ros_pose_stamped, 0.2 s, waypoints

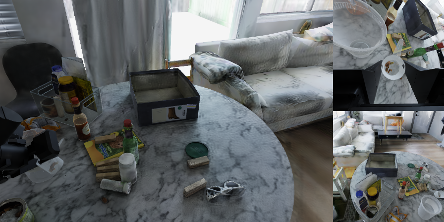R 362 -40 137, 68 15 -72, 63 -63 46, 43. Camera 225 -527 568, 67 47 -57, 58 -81 1
pose: {position: {x: 0.3621, y: -0.0401, z: 0.1369}, orientation: {x: 0.828, y: 0.419, z: 0.361, w: 0.095}}
gripper: {position: 0.0425}

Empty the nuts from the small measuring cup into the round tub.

pose: {position: {x: 0.3642, y: -0.0353, z: 0.1499}, orientation: {x: 0.796, y: 0.464, z: 0.368, w: 0.124}}
gripper: {position: 0.0360}
